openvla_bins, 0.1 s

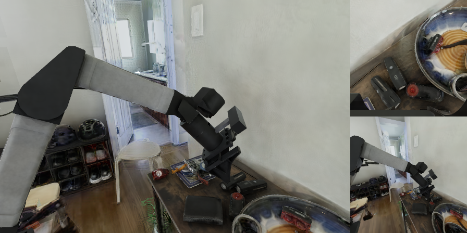R 140 158 527, 72 67 18, -18 42 -89, 54. Camera 438, -6 -94 -33

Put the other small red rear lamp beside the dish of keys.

138 129 122 129 137 129 185
